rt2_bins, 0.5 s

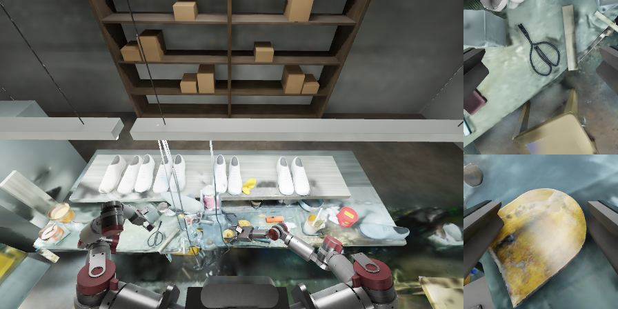R 408 35 26, 26 71 -66, 90 -43 -11, 64. L 370 454 301, 27 -2 -96, -64 -75 -17, 82. Camera -71 21 1292, 68 -1 -73, 0 -100 1

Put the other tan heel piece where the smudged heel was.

0 128 127 135 127 128 129 1 128 128 128 128 128 128 1
